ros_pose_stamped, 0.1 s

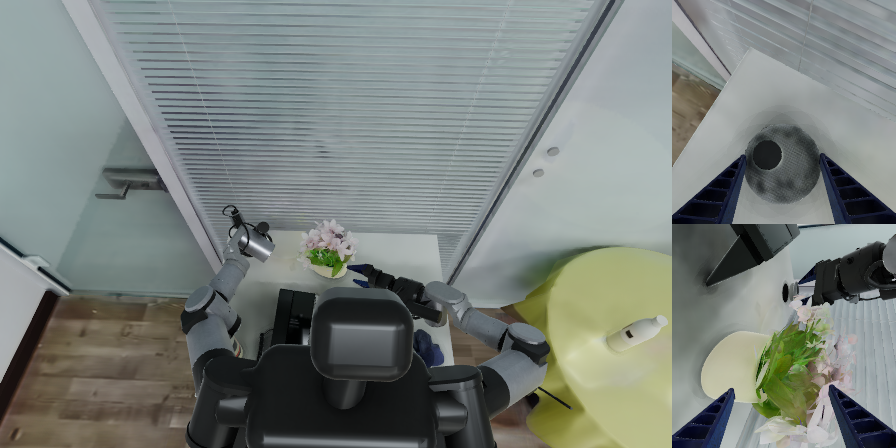R 434 -33 138, 38 85 -35, 15 32 94, 75. L 590 344 44, 50 28 -82, 50 -86 1, 61. Camera -124 15 1278, 55 1 -83, 3 -100 1
right_pose: {position: {x: 0.4337, y: -0.0335, z: 0.1379}, orientation: {x: 0.174, y: 0.803, z: 0.558, w: 0.118}}
right_gripper: {position: 0.0750}
left_pose: {position: {x: 0.5901, y: 0.3439, z: 0.0440}, orientation: {x: -0.920, y: -0.249, z: -0.294, w: 0.074}}
left_gripper: {position: 0.0609}

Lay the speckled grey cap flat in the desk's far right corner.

right_pose: {position: {x: 0.4337, y: -0.0355, z: 0.1406}, orientation: {x: 0.194, y: 0.796, z: 0.563, w: 0.104}}
right_gripper: {position: 0.0759}
left_pose: {position: {x: 0.5872, y: 0.3412, z: 0.0486}, orientation: {x: -0.917, y: -0.251, z: -0.301, w: 0.072}}
left_gripper: {position: 0.0380}
